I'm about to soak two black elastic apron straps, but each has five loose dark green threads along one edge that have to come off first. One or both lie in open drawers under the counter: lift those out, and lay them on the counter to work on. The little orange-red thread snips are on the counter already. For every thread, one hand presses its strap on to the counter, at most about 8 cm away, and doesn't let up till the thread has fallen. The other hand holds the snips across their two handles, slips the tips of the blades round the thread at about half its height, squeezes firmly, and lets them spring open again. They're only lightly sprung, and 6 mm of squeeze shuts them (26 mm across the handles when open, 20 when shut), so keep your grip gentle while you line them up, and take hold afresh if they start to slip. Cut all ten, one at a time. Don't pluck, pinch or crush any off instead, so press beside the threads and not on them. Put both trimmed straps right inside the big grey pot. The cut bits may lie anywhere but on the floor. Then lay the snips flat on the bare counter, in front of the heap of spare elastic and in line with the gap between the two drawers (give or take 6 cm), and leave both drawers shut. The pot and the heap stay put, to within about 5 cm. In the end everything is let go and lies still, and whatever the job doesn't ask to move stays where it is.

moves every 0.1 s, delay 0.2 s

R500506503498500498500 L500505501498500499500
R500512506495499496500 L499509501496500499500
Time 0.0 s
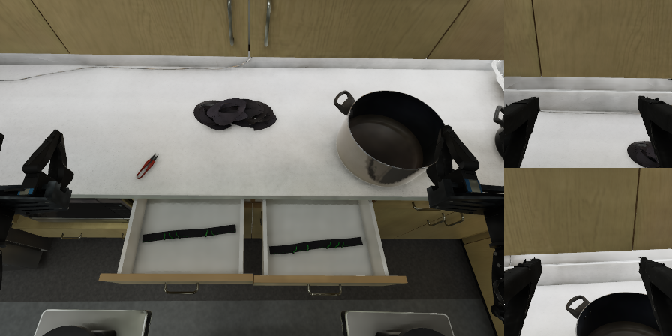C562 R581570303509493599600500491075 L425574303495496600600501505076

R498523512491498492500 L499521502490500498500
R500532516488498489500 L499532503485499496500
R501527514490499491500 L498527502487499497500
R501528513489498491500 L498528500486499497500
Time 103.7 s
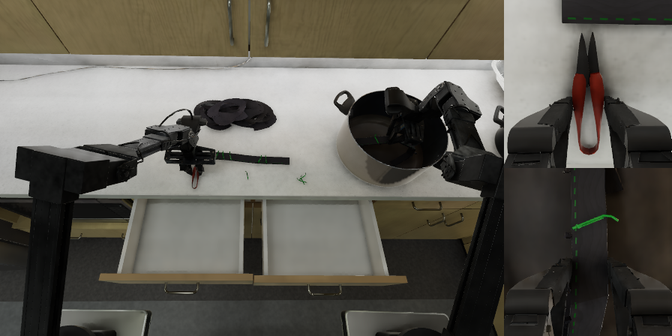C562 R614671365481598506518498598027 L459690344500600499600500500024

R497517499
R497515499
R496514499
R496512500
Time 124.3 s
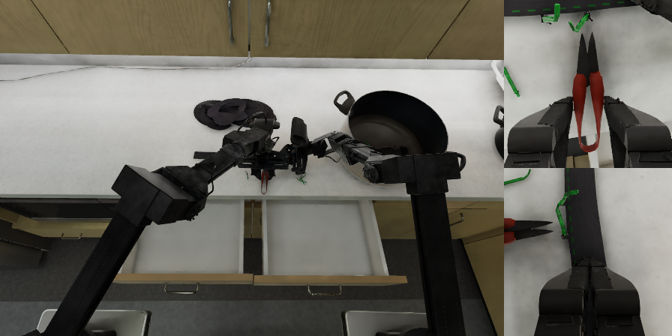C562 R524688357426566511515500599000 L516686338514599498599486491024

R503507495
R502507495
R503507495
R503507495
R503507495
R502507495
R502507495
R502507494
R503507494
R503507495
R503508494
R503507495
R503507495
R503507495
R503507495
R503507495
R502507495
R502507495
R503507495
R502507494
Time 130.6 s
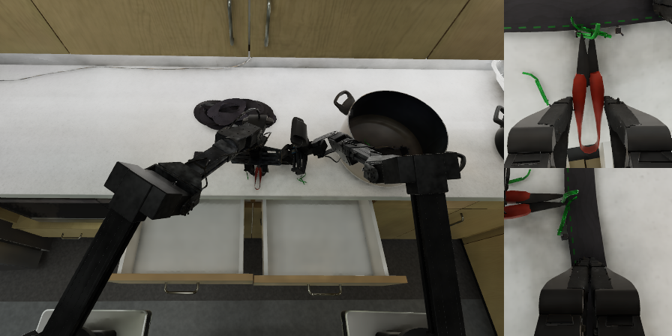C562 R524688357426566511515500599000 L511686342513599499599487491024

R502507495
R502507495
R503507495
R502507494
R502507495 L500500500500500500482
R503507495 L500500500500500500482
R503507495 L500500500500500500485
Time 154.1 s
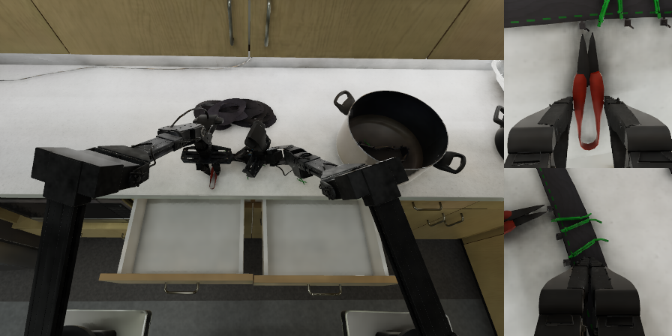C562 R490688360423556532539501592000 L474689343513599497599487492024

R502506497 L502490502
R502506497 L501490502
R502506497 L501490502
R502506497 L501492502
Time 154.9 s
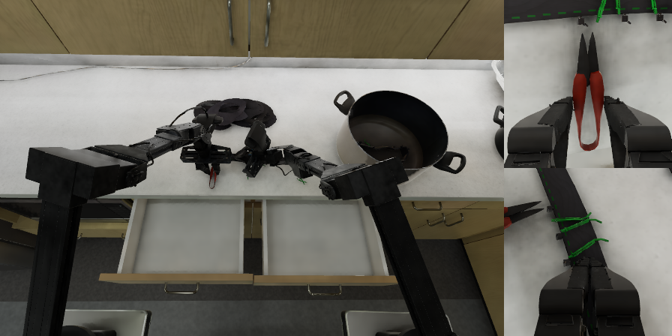C562 R490688360423556531539501592000 L474687343513599498599487492024

R502506497
R502506497
R502506497
R502506497
R500501501 L500500495
R497496505 L499500489
R497497504 L500500491
R499494501 L501500490500501499494
R499490499 L501500488500501499494
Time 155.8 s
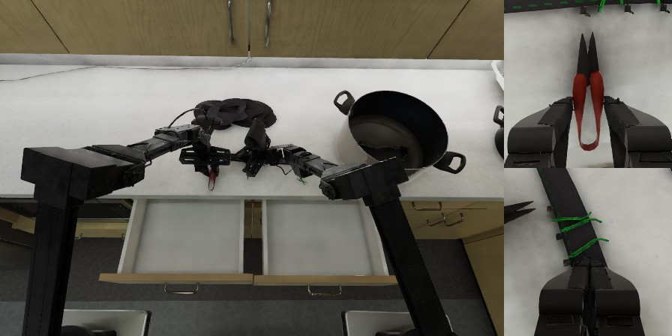C562 R490688360424557530538502592000 L473687341513599498599487492024

R499489500 L501501489
R500486502501499498516 L502500494
R500483504501499497516 L502501497
R501483506502499498511 L502501497
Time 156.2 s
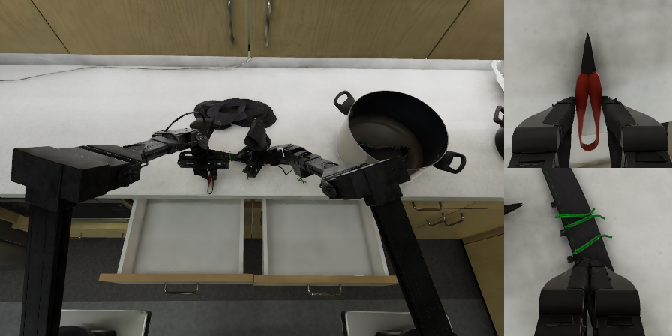C562 R490688359424559529537503593004 L473686338514599498599486492020

R503483509501497493517 L503501498
R505485509498495488516 L503501499
R506485511499493485524 L502501499
R510486514500492483517
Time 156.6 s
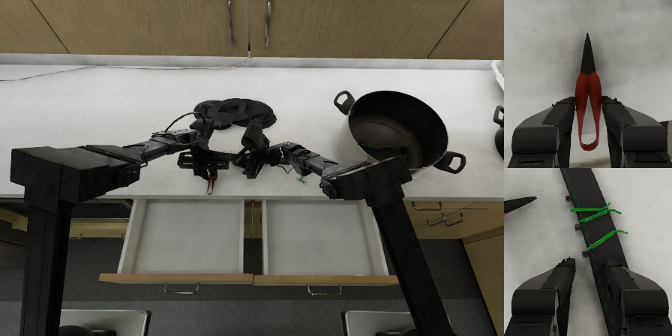C562 R490688355428567521532505594030 L473686338514599498599486492020

R511487517502494487515
R510487518503497491508
R504487515503499496500
R500486514503500500500
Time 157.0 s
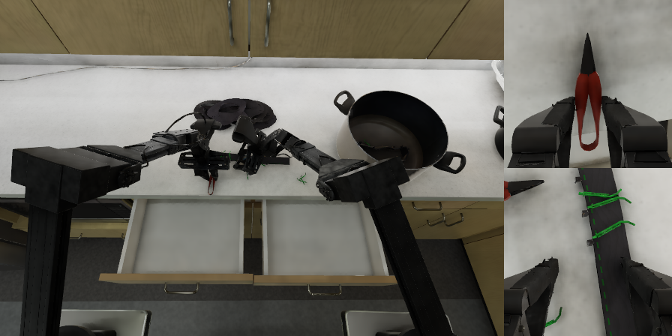C562 R493688355440579511524504597052 L473686338514599498599486491020

R498487513503501501500
R497486513503501502500
R497486513503502502500
R498489510502502502500
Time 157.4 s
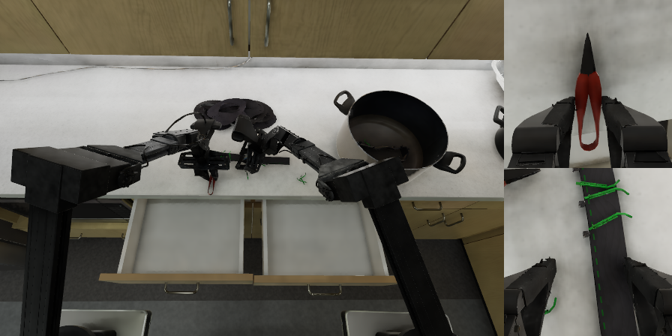C562 R493687356442581511523503597052 L473686338514599498599486491020

R499491508
R500493506
R500494504
R500496502
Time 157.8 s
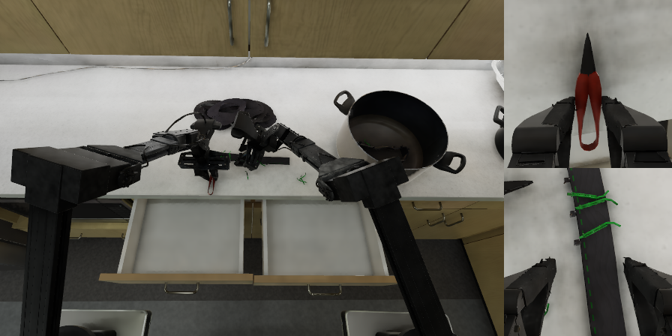C562 R493686358441580513524502597052 L473686338514599498599486491020

R500497501
R500497501
R499497501
R500497501
R499497500
R500498501
R500498501
R500498501
R500498501
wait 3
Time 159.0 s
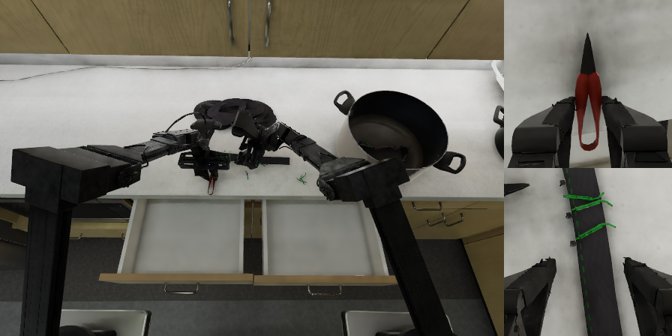C562 R493685359441579513524502597052 L473686338514599498599486491020

R500502503
R500504505501502500500
R500507503
R501512500
R501514498
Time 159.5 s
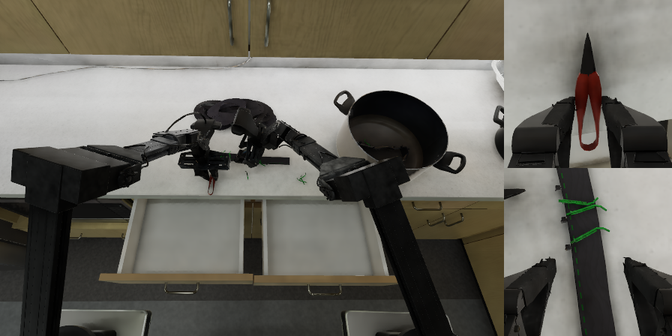C562 R492684360440579515525500597052 L473686338514599498599486491020

R501515497
R502518495
R502518495
R502519495
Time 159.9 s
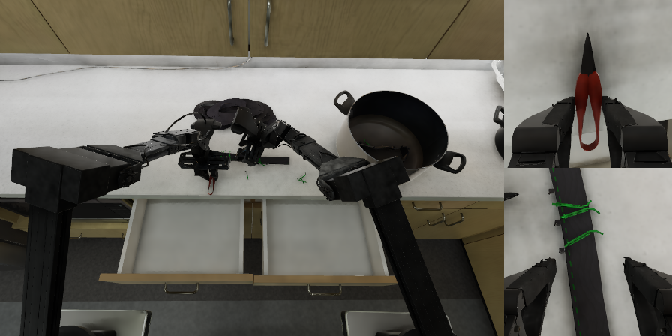C562 R492684361440579516526500597052 L473686338514599498599486491020

R502520495
R502520495
R503520494
R503519493
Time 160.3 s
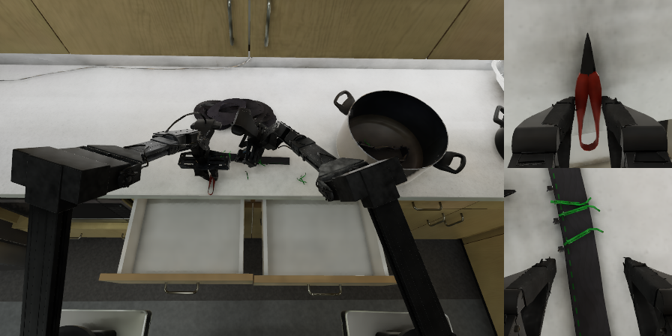C562 R492686361440579516526500596052 L473686338514599498599486491020

R504519492
R504518492
R504519491497500499500
R503518490496500498500
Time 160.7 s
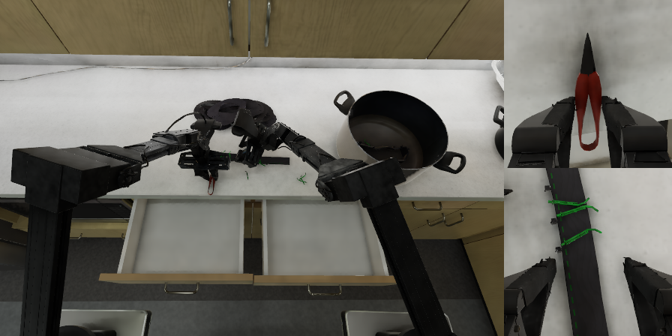C562 R492686362440578517526499596052 L473686338514599498599486491020

R504519490496500498500
R503518491497500499500
R503518491497500499500
R502514492
